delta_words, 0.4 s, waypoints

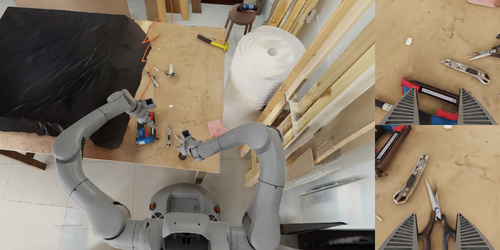R 5 1241 420, -18 91 38, 90 0 43, 76. L -184 1171 545, 28 95 13, 43 0 -90, 80. Camera 1276, 2 91 41, 100 -2 0

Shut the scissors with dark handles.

R right 2 down 10 away 2 tipaway 0 close 11 L right 0 open 1
